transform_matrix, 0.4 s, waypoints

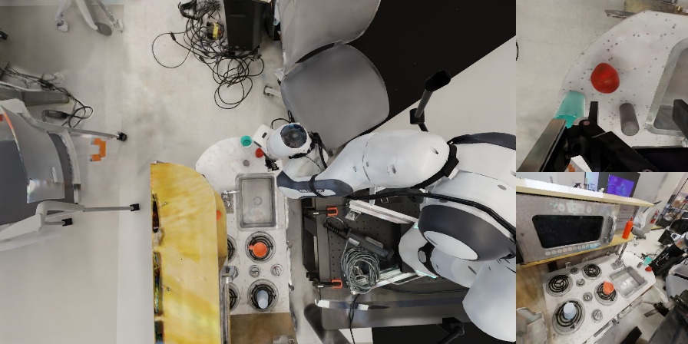R 537 -338 113, 18 2 -98, -20 98 -1, 74. Camera 565 -215 1078, 0 -6 -100, -100 0 0
matrix: -0.964 -0.197 0.177 0.537 -0.196 0.980 0.024 -0.338 -0.179 -0.011 -0.984 0.113; gripper: 0.074

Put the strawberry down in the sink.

matrix: -0.968 -0.185 0.168 0.543 -0.182 0.983 0.032 -0.366 -0.171 0.001 -0.985 0.101
